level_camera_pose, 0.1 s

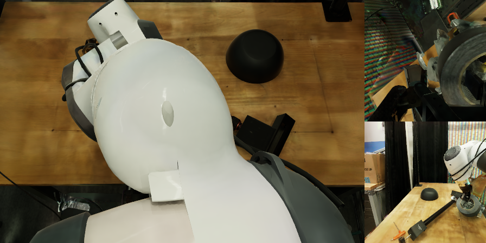R 33 706 274, 50 75 -44, -57 66 49, 52. Camera 817, 0 91 41, 100 0 0
R508676319550575456443566549052

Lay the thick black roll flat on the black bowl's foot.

R510680318549577458442564550052
